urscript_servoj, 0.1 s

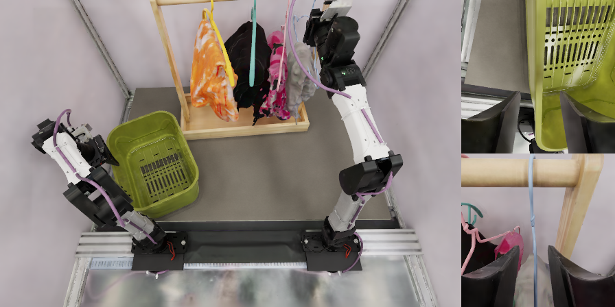R joints 13 102 119 -10 11 -2, 539 -223 500, 99 4 10, 4 -100 -1, 35. L joints 45 91 87 -77 21 15, 230 468 189, 32 -15 -93, 43 -85 29, 49. Camera -175 11 973, 49 3 -87, 0 -100 -4
servoj([0.2276, 1.7779, 2.0692, -0.1662, 0.1847, -0.0279]) # right
rq_move(154) # right
servoj([0.7911, 1.5895, 1.5133, -1.3508, 0.3596, 0.2688]) # left
rq_move(113) # left

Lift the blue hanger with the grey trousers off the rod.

servoj([0.2088, 1.8627, 2.1515, -0.2194, 0.1495, -0.0158]) # right
rq_move(156) # right
servoj([0.7994, 1.5785, 1.5779, -1.3989, 0.3953, 0.3109]) # left
rq_move(109) # left
